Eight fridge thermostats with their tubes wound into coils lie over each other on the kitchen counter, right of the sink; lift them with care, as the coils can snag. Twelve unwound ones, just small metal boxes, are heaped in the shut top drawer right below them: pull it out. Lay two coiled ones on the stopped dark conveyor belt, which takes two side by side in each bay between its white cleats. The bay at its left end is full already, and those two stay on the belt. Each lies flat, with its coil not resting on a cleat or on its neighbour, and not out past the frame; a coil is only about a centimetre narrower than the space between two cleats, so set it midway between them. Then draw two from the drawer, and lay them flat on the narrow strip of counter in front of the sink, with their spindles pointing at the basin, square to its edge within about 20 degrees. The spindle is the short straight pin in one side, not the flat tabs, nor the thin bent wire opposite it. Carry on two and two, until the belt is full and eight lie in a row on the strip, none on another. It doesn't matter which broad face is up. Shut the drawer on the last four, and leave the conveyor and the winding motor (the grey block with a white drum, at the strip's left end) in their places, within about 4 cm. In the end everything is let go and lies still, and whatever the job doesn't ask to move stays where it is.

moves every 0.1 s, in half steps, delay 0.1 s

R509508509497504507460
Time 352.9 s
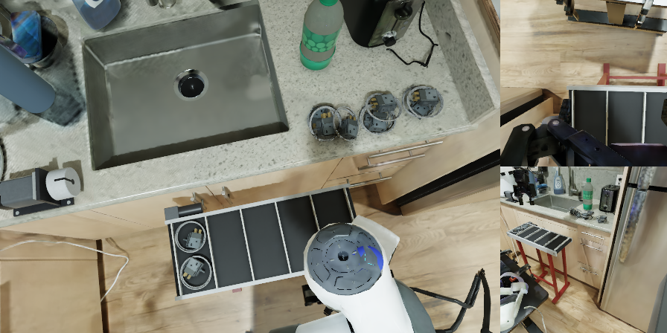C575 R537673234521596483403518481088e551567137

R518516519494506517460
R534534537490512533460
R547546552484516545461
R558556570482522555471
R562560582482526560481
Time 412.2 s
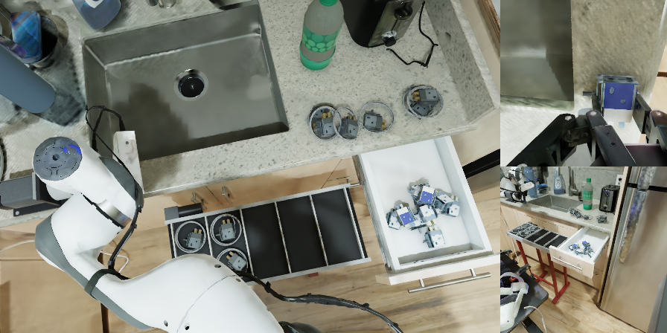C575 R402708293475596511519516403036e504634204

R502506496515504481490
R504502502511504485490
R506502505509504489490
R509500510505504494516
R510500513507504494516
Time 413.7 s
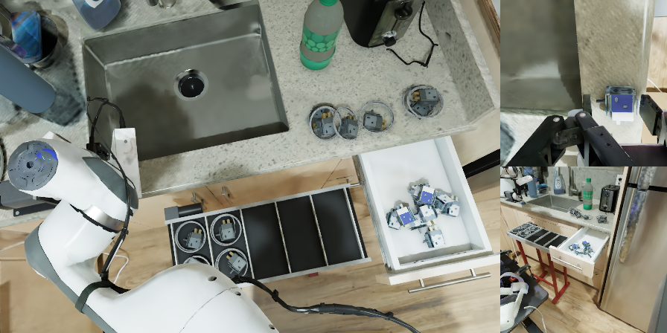C575 R416697295486598517508518402052e511617202

R697516433481538503500
R696516424481538503500
R694512420481538503500
R690508423484538502500
R687508426486540502500
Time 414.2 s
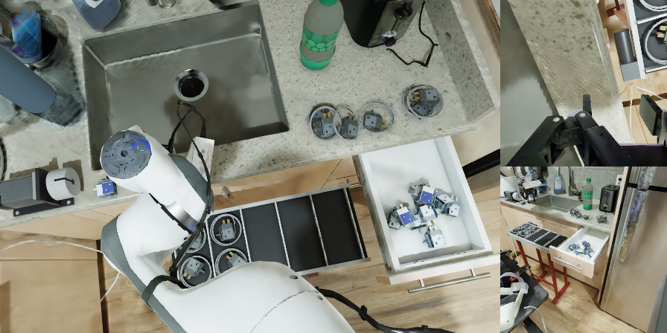C575 R452701291491599509484508402052e530597199

R684508431488540503500
R682510437488540501500
R682512441488540501500
R678514446489540500500
R673514451491540500500
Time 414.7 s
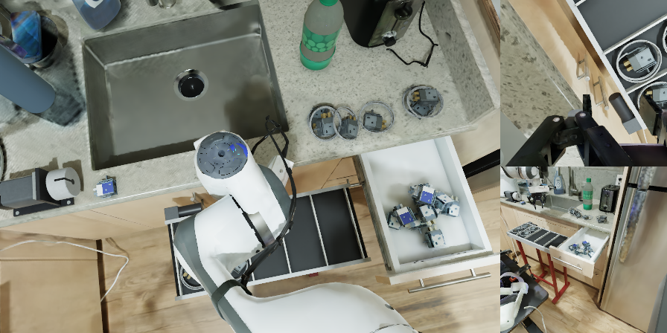C575 R488704284495600502460500408052e543585191

R670516453491542500500
R668518457493542501500
R667520461494542499500
R665522464494540499500
R662522465494540499500
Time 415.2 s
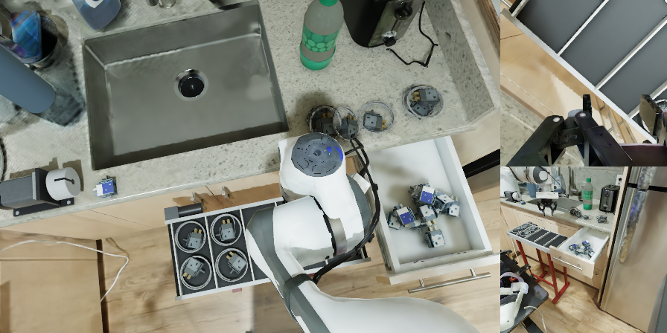C575 R523708280498600496438496422052e552581186

R661524469494540499500
R660524471494542499500
R657526472495542498500
R656526474493540497500
R654528475493540497500
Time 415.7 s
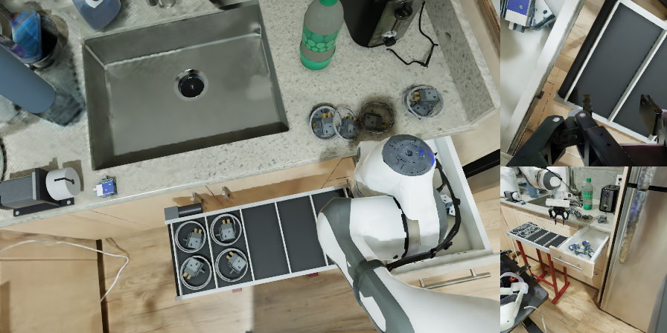C575 R558712277501600492419496441052e559580185

R655532477491540496500
R658536481492540494500
R655538486492538494500
R653538492490536493500
R631536495492530494500
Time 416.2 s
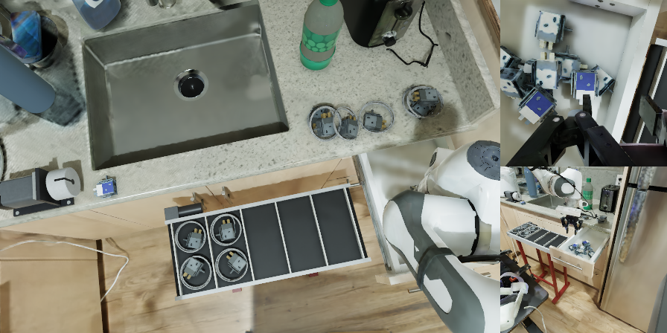C575 R590717273503599487407498464052e566583187

R614532501492526494500
R580528503494520495500
R555522505495514496500
R526518505496508498500
R509512504
